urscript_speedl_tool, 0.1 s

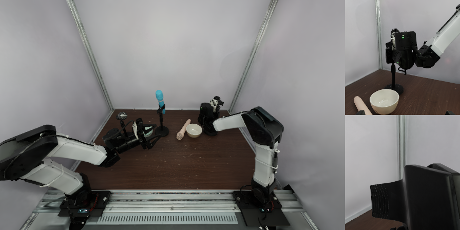R 313 448 652, 71 1 71, 71 -1 -71, 24. L -73 421 407, 89 -18 42, 43 0 -91, 73. Camera 670, 1 62 79, 100 -2 0

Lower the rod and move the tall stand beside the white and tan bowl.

speedl(in_tool([-0.081, 0.000, 0.000, -0.03, 0.01, -0.06]), a=5) # right
rq_move(255) # right
speedl(in_tool([0.000, 0.000, 0.000, 0.00, 0.00, 0.00]), a=5) # left
rq_move(50) # left
